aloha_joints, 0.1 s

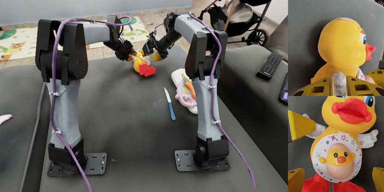R joints 8 145 137 -72 -39 -9, 501 -53 97, 5 65 -76, 37 -72 -59, 77. L joints -12 129 104 -32 27 -46, 524 37 84, 37 -55 -75, 29 -69 66, 13. Camera -63 6 529, 57 -4 -82, -3 -100 3
[-0.216, 2.260, 1.821, -0.561, 0.472, -0.806, 0.14, 0.141, 2.526, 2.393, -1.259, -0.689, -0.150, 0.83]

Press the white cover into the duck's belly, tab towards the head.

[-0.216, 2.260, 1.821, -0.561, 0.472, -0.807, 0.00, 0.143, 2.524, 2.399, -1.255, -0.692, -0.149, 0.83]
